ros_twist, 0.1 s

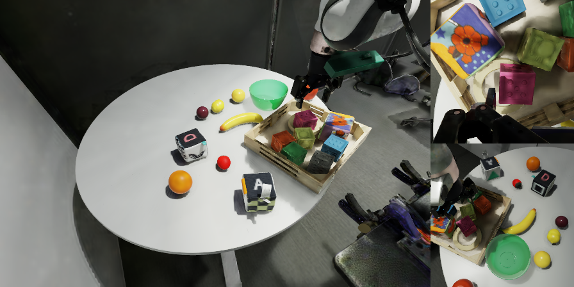R 532 51 138, -2 2 -100, 17 99 2, 88. Camera 164 528 547, 65 -25 -72, -44 -89 -9

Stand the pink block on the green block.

twist: {linear: {x: 0.003, y: -0.019, z: -0.046}, angular: {x: -0.05, y: -0.04, z: -0.03}}
gripper: {position: 0.088}
